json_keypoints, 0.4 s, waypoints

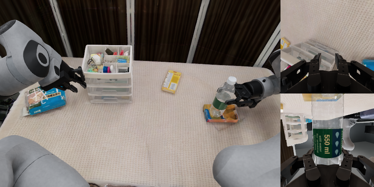R 430 -302 148, -33 94 0, -94 -33 1, 57. L 390 304 198, 20 -33 -92, -30 88 -37, 34. Camera -110 19 793, 63 4 -77, 7 -100 0
{"right": {"points": [469.8, -415.2, 147.9, 466.7, -289.2, 147.1, 394.1, -314.5, 148.2]}, "left": {"points": [366.5, 343.1, 309.3, 382.3, 327.8, 188.3, 398.7, 280.2, 208.6]}}

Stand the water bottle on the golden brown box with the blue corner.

{"right": {"points": [472.0, -413.3, 148.7, 451.3, -293.5, 148.6, 415.0, -305.9, 148.6]}, "left": {"points": [366.7, 343.2, 309.3, 382.3, 327.9, 188.2, 398.8, 280.2, 208.6]}}
